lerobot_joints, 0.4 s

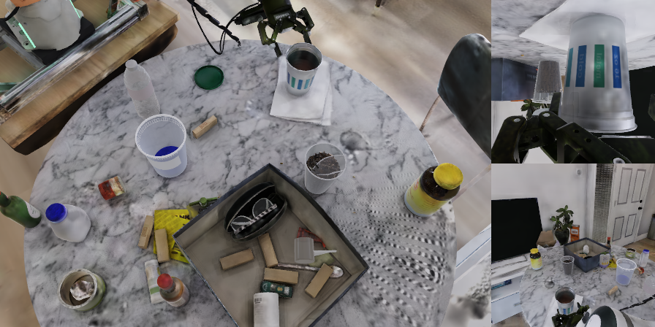R joints 84 57 -35 -104 -64 135 144, 528 386 98, 82 -40 -41, 44 90 -1, 88. Camera 914 -271 897, -29 34 -89, 76 65 0
{"j1.pos": 84.2, "j2.pos": 56.6, "j3.pos": -34.8, "j4.pos": -104.3, "j5.pos": -63.5, "j6.pos": 135.5, "j7.pos": 143.9, "grip.pos": 100}

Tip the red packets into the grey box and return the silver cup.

{"j1.pos": 79.8, "j2.pos": 64.3, "j3.pos": -33.0, "j4.pos": -97.5, "j5.pos": -64.1, "j6.pos": 136.8, "j7.pos": 145.9, "grip.pos": 100}
